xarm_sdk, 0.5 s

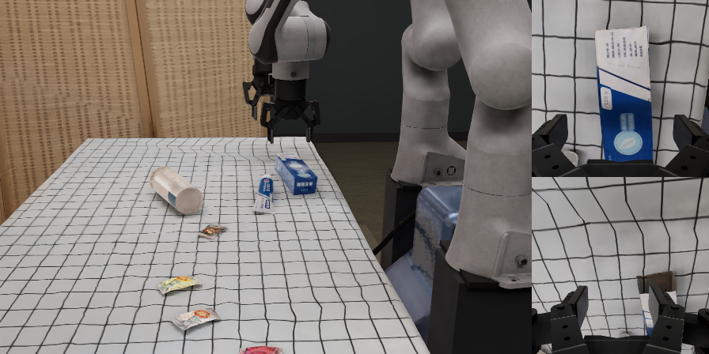R 390 -411 133, 2 40 -92, -100 2 -1, 50. L 329 -253 99, -1 -2 -100, -99 -13 1, 85. Camera 374 1181 438, 1 -96 -29, -100 -1 0
right.set_servo_cartesian([390.2, -410.9, 132.5, -179.3, 23.6, -91.0])
right.set_gripper_position(500)
left.set_servo_cartesian([329.2, -253.2, 98.6, 179.5, -1.0, -82.7])
left.set_gripper_position(850)

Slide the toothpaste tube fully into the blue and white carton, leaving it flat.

right.set_servo_cartesian([393.7, -421.1, 120.0, -179.9, 24.7, -90.8])
left.set_servo_cartesian([333.7, -276.4, 75.9, 179.9, 0.1, -81.8])
